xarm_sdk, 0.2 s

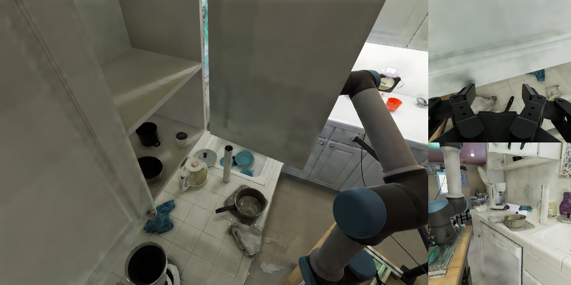R 479 56 505, -4 76 -65, 100 6 0, 66. Camera 156 572 1096, 54 -44 -72, -63 -77 0
arm.set_servo_cartesian([479.1, 55.5, 504.9, 179.9, -49.8, 93.3])
arm.set_gripper_position(657)

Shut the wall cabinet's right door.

arm.set_servo_cartesian([454.4, 111.5, 505.1, 179.9, -50.3, 83.1])
arm.set_gripper_position(656)
